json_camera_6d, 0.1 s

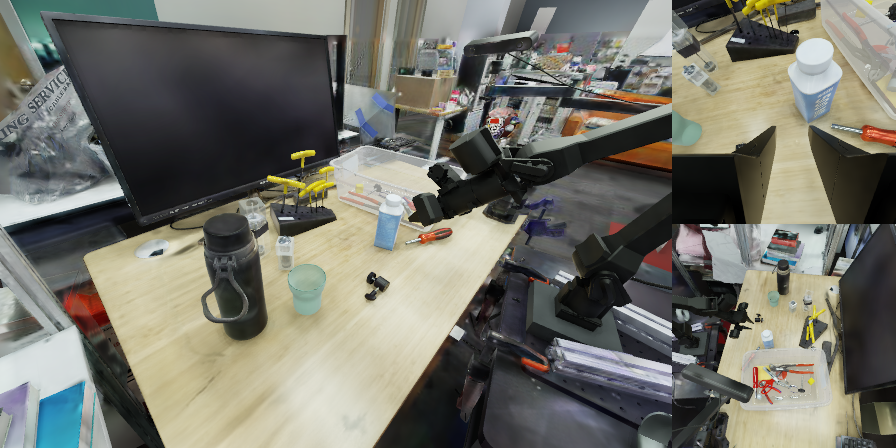R 186 -15 617, -59 33 74, 74 -15 66, 29. Camera 463, 5 -83 -55
{"arm": {"position": [0.186, -0.015, 0.617], "rotation": [-0.327, -0.932, 0.153, 0.736, -0.150, 0.660], "gripper": 0.029}}

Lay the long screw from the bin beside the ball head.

{"arm": {"position": [0.207, -0.073, 0.649], "rotation": [-0.323, -0.932, 0.167, 0.800, -0.174, 0.575], "gripper": 0.030}}
